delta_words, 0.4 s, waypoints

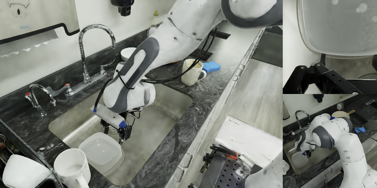R -92 652 472, -18 95 -25, -81 0 58, 79. Camera 542, 3 64 77, 100 -5 0

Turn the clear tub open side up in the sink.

R left 8 up 52 near 12 tipaway 9 cw 1 tipright 7 open 1
